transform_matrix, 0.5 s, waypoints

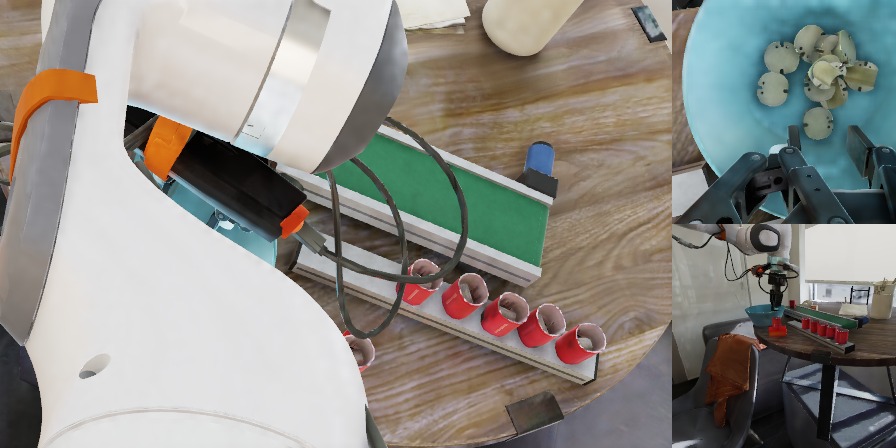R 625 -142 45, -13 12 -99, 62 79 1, 42. Camera 298 0 711, 40 -34 -85, -14 -94 31
matrix: -0.776 0.619 -0.126 0.625 0.608 0.786 0.117 -0.142 0.171 0.014 -0.985 0.045; gripper: 0.042

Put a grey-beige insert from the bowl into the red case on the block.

matrix: -0.776 0.617 -0.130 0.622 0.604 0.787 0.126 -0.140 0.181 0.019 -0.983 0.035; gripper: 0.034
